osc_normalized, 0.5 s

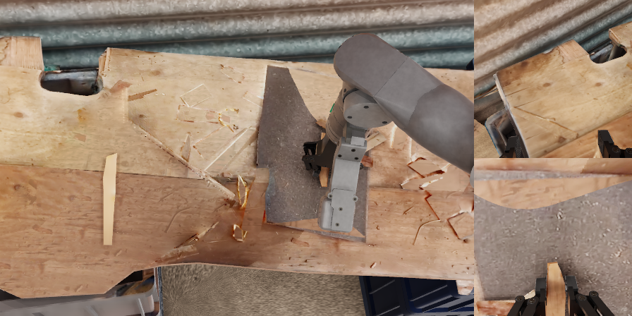R 474 -230 21, -1 -2 -100, 15 99 -3, 18. L 467 411 197, 74 -36 -57, -43 -90 1, 72. Camera 150 -2 845, 38 -10 -92, -4 -99 10

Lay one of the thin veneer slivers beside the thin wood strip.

[-0.003, 0.006, 0.066, 0.002, 0.001, 0.004, 0.60, 0.000, 0.000, 0.000, 0.000, 0.000, 0.000, -1.00]
